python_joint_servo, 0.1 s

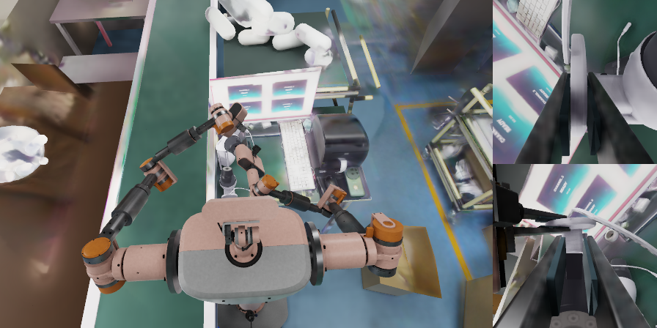R joints 141 -94 -148 -104 -20 90 107, 523 -26 311, 96 8 -25, -16 -59 -79, 12. L joints -151 -100 150 -75 -35 87 69, 617 -5 306, 39 -27 -88, -60 65 -47, 8. Camera -160 -15 1309, 50 0 -87, -5 -100 -3
right.servo_j([2.456, -1.649, -2.585, -1.810, -0.354, 1.564, 1.868])
right.gripper.move(0.012)
left.servo_j([-2.640, -1.739, 2.623, -1.314, -0.617, 1.526, 1.204])
left.gripper.move(0.008)

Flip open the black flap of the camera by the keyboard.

right.gripper.move(0.010)
left.gripper.move(0.000)
